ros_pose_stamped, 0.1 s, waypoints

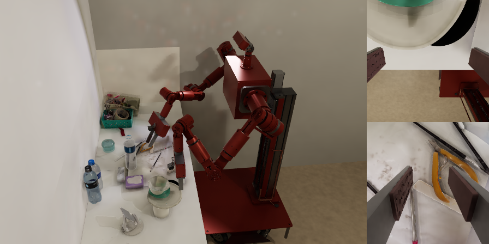R 533 9 60, 47 18 -86, 34 -94 -1, 38. L 393 410 135, -3 0 -100, 0 -100 0, 94. Camera 500 1558 1260, -9 -82 -56, -99 11 0
right_pose: {position: {x: 0.5334, y: 0.0086, z: 0.0601}, orientation: {x: -0.951, y: -0.166, z: -0.256, w: 0.049}}
right_gripper: {position: 0.0383}
left_pose: {position: {x: 0.3935, y: 0.4102, z: 0.1349}, orientation: {x: 1.000, y: -0.001, z: -0.014, w: 0.000}}
left_gripper: {position: 0.0940}

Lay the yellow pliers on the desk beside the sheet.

right_pose: {position: {x: 0.5387, y: 0.0089, z: 0.0590}, orientation: {x: -0.950, y: -0.168, z: -0.259, w: 0.050}}
right_gripper: {position: 0.0326}
left_pose: {position: {x: 0.3936, y: 0.4101, z: 0.1351}, orientation: {x: 1.000, y: 0.000, z: -0.014, w: 0.000}}
